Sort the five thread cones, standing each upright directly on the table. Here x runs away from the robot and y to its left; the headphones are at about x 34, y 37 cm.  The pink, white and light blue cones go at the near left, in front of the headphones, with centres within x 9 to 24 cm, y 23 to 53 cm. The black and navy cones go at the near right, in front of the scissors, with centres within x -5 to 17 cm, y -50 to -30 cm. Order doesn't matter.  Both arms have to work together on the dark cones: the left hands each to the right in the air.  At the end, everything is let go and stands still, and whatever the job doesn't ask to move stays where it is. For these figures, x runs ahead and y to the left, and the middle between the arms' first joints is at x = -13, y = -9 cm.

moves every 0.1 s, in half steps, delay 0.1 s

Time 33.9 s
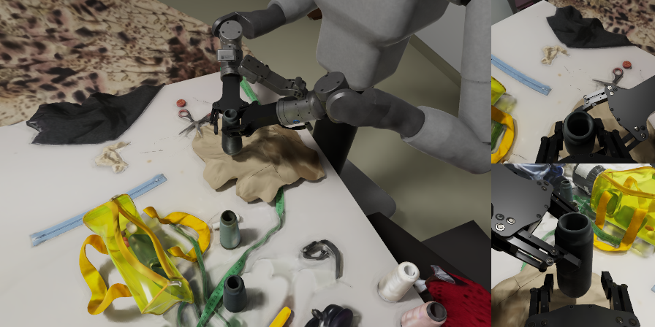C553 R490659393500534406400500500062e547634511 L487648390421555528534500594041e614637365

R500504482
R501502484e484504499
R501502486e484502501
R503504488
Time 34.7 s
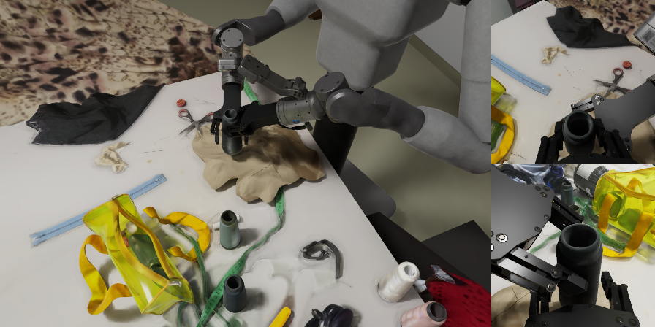C553 R491660387500534406400500500055e545636509 L487648390421555528534500594041e614637365

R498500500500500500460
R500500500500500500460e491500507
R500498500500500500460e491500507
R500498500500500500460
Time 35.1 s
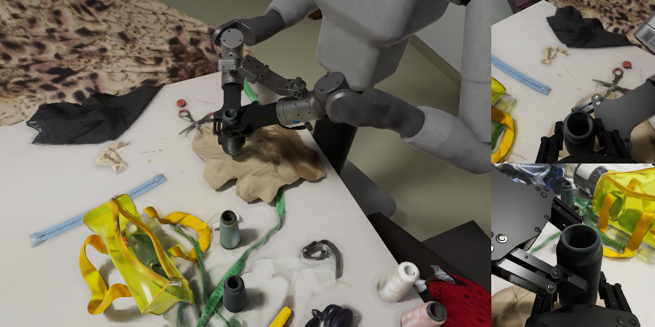C553 R491660387500534406400500500048e544636509 L487648390421555528534500594041e614637365

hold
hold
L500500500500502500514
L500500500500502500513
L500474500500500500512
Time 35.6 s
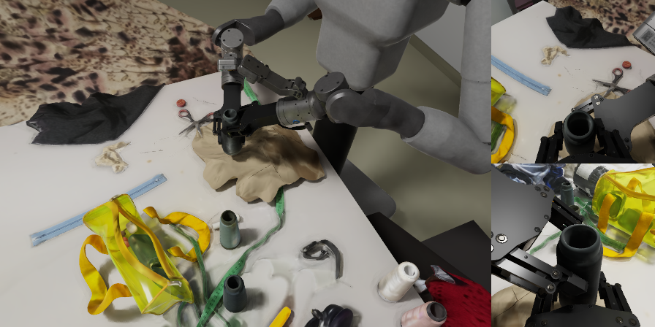C553 R491660387499534406400500501048e544636509 L487648390421555528534500594042e614637365

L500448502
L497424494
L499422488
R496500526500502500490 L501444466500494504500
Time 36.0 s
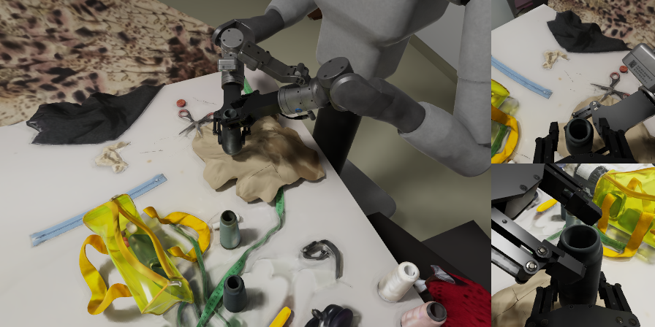C553 R491660387500534406400500500048e544635510 L488639390422556528534500594054e610637363

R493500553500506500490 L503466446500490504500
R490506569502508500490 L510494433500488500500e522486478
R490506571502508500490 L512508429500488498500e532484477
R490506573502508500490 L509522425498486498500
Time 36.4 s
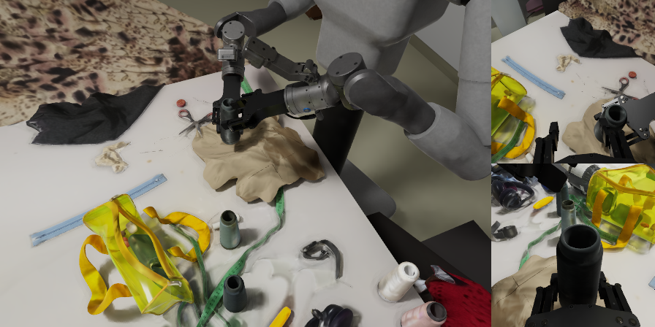C553 R489660396496534406400500504048e548632516 L489633380419554524528500596054e610635360

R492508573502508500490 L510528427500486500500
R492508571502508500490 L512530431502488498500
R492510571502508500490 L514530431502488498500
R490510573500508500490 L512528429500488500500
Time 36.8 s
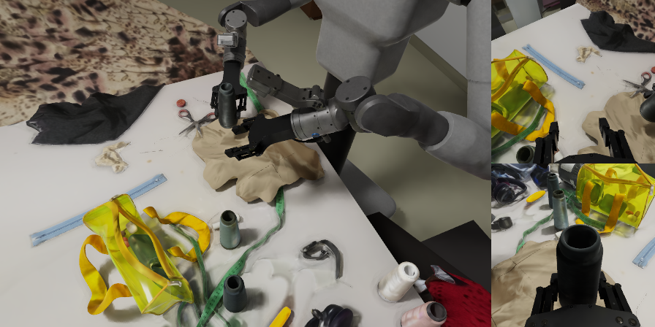C553 R487660410490534406401500510048e554626523 L490637365417554516519500598054e616633359

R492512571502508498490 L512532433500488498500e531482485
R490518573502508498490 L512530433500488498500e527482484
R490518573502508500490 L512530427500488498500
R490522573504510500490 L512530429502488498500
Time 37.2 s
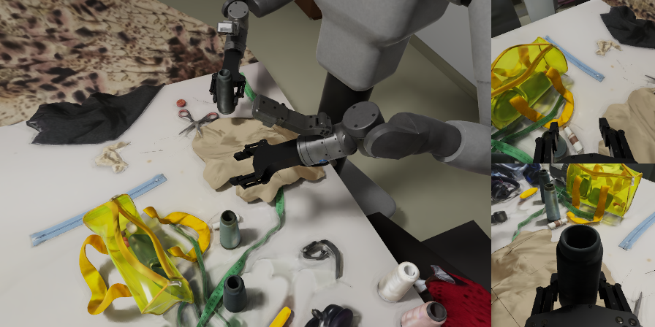C553 R485661424486533407401500515048e560620528 L492643352416554509511500599054e622630357

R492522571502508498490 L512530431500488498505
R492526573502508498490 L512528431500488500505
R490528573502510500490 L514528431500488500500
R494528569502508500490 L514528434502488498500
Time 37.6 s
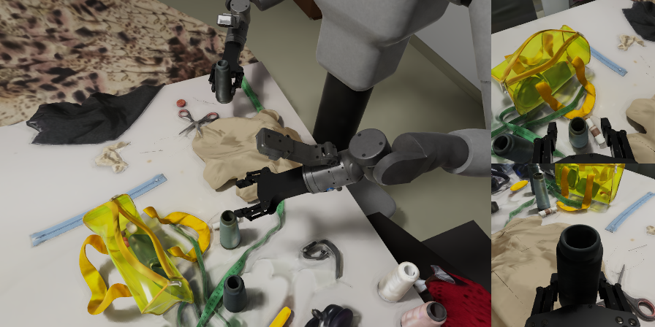C553 R483665437480533408402500521048e564615531 L494648338416554502503500600058e624629356

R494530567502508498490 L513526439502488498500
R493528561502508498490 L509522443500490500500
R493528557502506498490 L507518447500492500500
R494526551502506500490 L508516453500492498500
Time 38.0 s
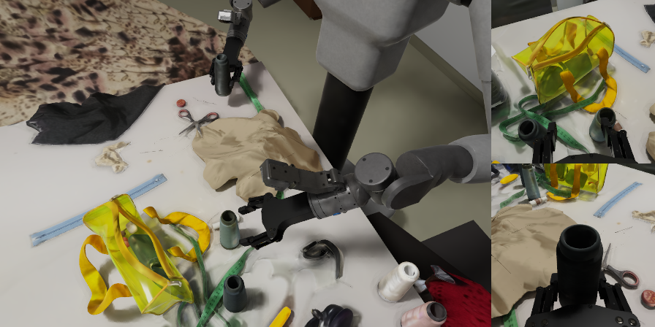C553 R482669449476533409403500526048e566612532 L496653326416554496495500600058e625629356

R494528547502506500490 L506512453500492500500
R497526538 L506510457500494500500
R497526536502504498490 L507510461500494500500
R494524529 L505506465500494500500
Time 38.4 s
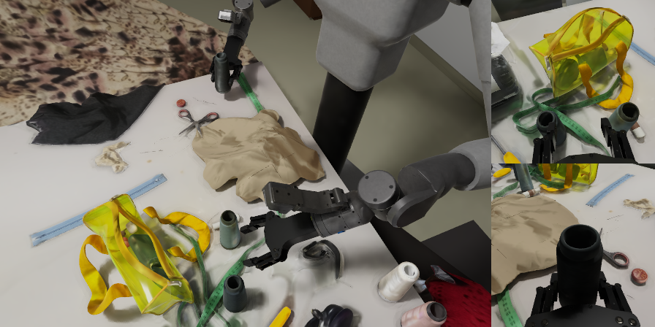C553 R481674457473534410404500529048e566612532 L497656318417555492490500600058e624628355

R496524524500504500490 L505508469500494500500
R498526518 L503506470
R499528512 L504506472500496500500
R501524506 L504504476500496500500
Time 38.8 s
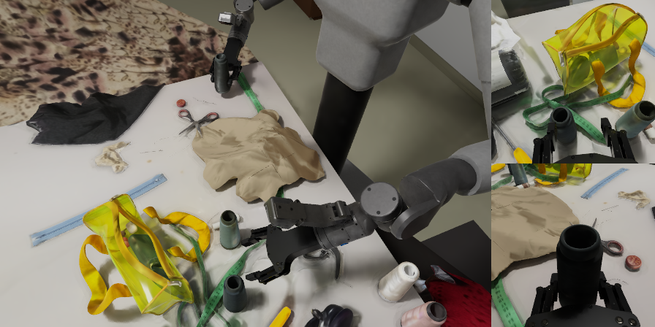C553 R480679461471534410405500531048e565613532 L498658312417555489487500599058e624628355

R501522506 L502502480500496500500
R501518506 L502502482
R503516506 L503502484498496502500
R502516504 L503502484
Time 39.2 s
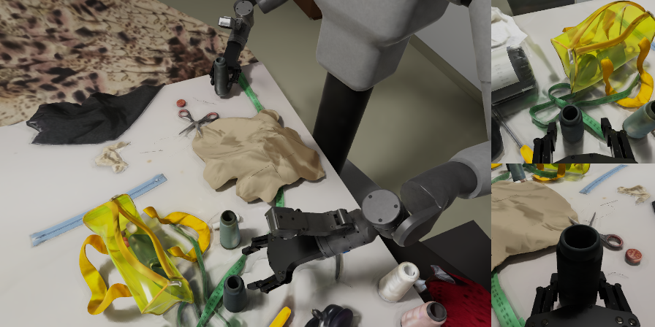C553 R480682462471534410405500531048e564614531 L498658308417555487485500599058e623628354

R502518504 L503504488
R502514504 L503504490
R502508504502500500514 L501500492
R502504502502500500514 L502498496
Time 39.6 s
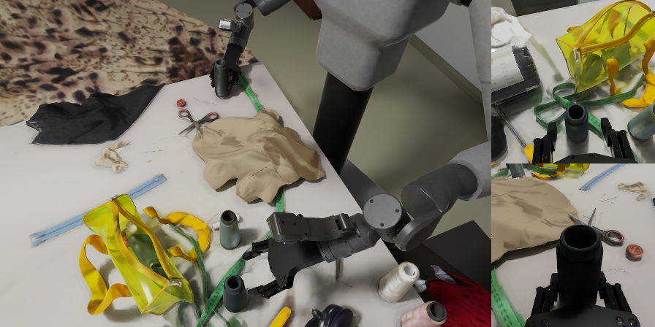C553 R480684463471534410405500531048e563615530 L499659306417554486484500599058e623628354

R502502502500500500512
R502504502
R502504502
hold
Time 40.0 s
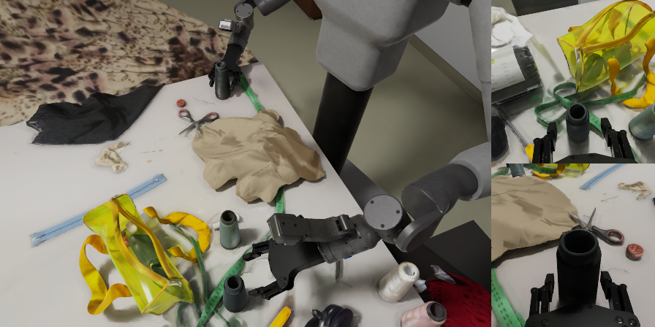C553 R480685463471534411405500531060e563615530 L499659306417554486483500599058e623628354

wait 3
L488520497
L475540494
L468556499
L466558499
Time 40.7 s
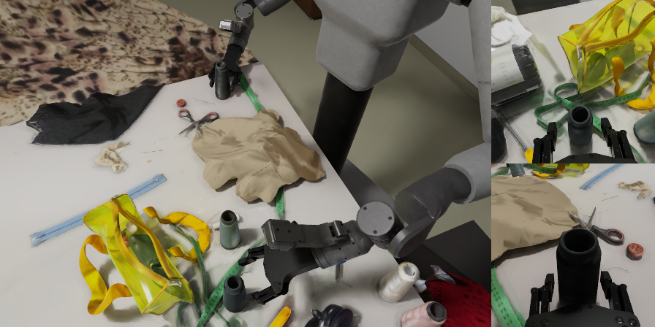C553 R480685463471534411405500531060e563616530 L496664305417554486484501599058e620629354

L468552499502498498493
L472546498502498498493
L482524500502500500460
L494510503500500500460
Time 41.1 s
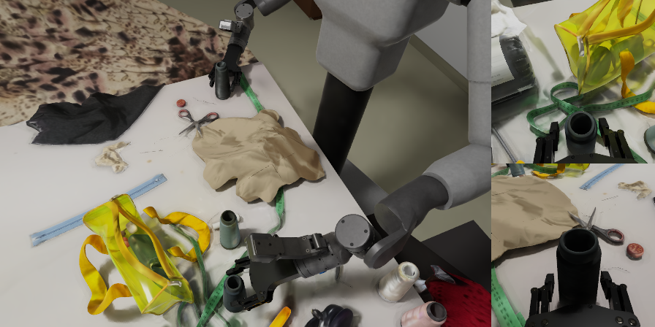C553 R480685463471534411405500531060e563616530 L490673304418555486483500599047e614631354

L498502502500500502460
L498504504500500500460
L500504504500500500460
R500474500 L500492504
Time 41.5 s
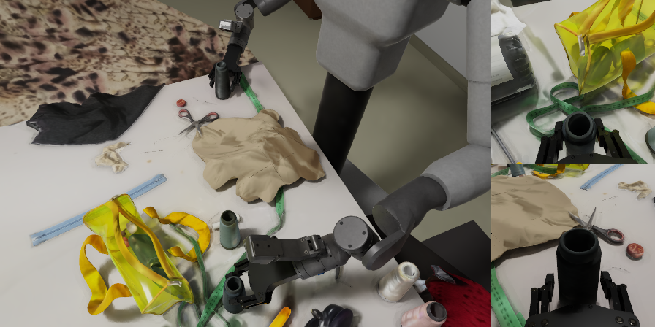C553 R480685463471534411405500531060e563616530 L490673304417554485483500599041e613631354

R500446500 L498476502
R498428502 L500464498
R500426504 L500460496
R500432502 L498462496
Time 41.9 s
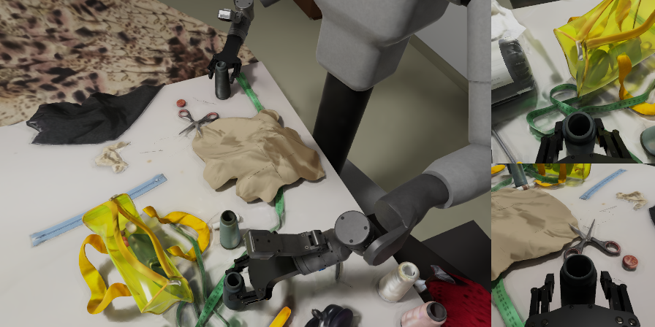C553 R480674463471534410405501531060e566611533 L490669305418555486483500599041e614631354

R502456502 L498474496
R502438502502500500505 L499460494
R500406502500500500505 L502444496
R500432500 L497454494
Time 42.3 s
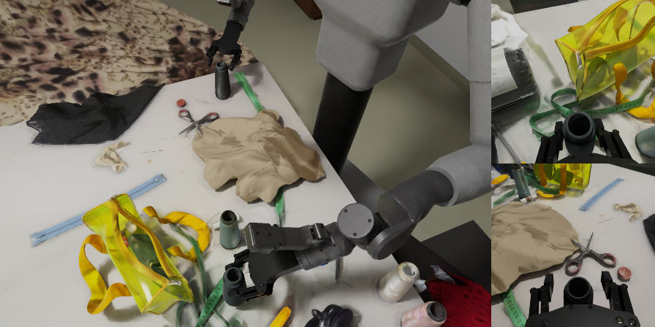C553 R480662463471534411405501531063e569605535 L490663305418555486483500599041e614630353

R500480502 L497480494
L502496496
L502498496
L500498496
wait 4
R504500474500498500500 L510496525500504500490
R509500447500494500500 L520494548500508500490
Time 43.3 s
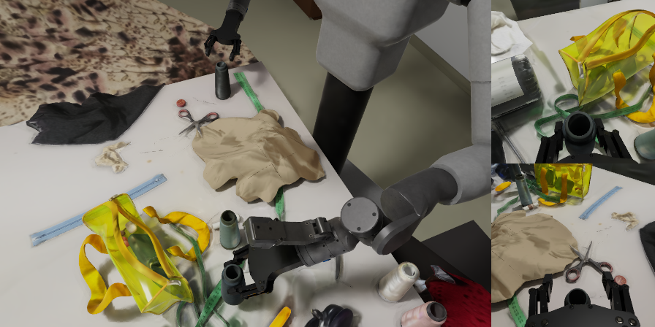C553 R480656462471534411405500531065e571602536 L490658305417554486483500599041e615629352

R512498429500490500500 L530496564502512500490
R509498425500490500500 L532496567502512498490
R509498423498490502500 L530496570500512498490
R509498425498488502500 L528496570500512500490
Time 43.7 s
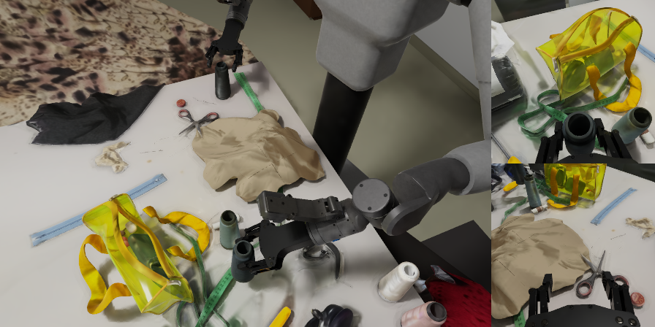C553 R482657449477535409403500525065e568606535 L495657317417555492491500600041e622629355

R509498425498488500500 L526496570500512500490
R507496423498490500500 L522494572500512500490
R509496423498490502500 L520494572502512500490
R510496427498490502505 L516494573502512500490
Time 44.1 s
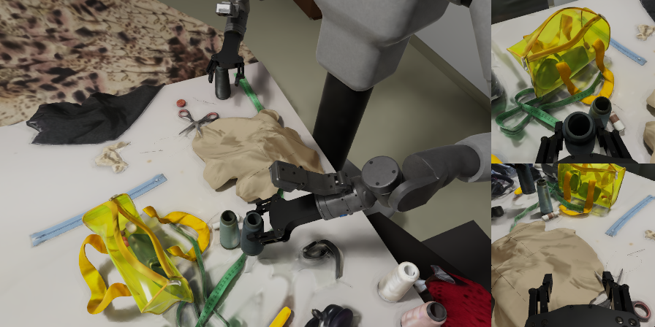C553 R484657435483535408402501518065e562612534 L500655330416554499499501600041e630628358

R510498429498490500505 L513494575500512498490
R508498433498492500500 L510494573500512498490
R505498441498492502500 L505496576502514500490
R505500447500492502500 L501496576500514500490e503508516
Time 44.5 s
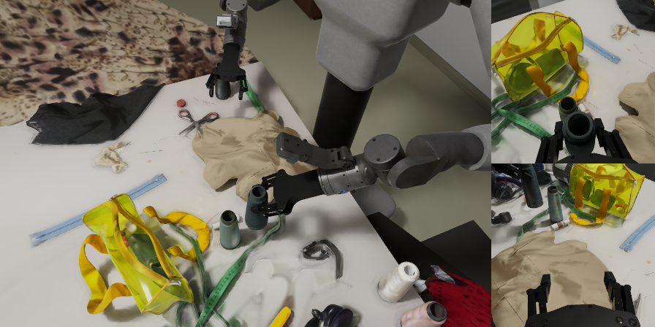C553 R486657421489534407401501512069e557619530 L502653344416554505507500600041e633627361

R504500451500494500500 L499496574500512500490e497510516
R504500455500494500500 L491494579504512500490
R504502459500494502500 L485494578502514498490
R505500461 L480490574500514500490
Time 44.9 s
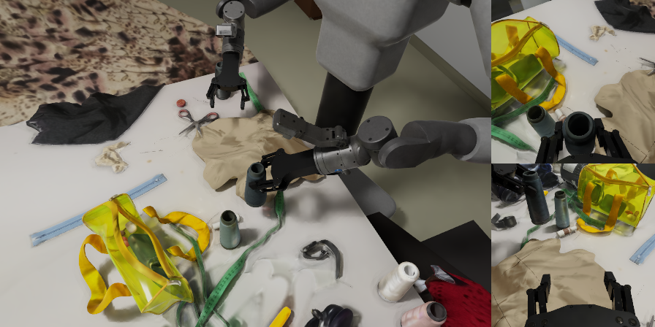C553 R487657412493534406400500507069e551624527 L501653358417555513515500599041e633629363

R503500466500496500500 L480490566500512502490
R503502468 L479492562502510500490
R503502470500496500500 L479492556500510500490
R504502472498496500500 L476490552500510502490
